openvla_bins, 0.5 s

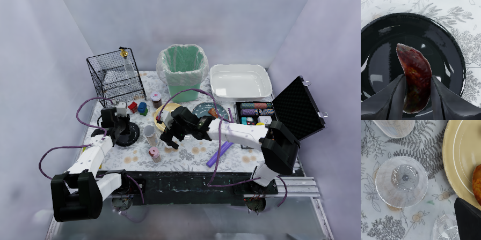R -44 74 802, -66 15 74, 33 -82 46, 90. L -283 38 866, 1 -23 97, 100 2 0, 22. Camera 848, -2 -50 -87

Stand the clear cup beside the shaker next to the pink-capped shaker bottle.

121 133 129 127 128 127 251 128 128 128 128 128 128 49
